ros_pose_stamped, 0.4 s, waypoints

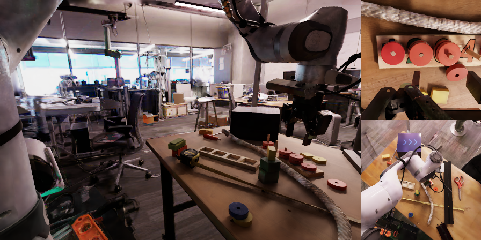R 681 -136 79, 4 11 -99, 44 89 12, 57. Camera 69 -308 265, 62 75 -22, 77 -64 -3
pose: {position: {x: 0.6810, y: -0.1358, z: 0.0795}, orientation: {x: 0.226, y: 0.972, z: 0.059, w: 0.006}}
gripper: {position: 0.0566}

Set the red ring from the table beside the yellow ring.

pose: {position: {x: 0.7278, y: -0.1052, z: 0.0486}, orientation: {x: 0.233, y: 0.972, z: -0.001, w: 0.006}}
gripper: {position: 0.0565}
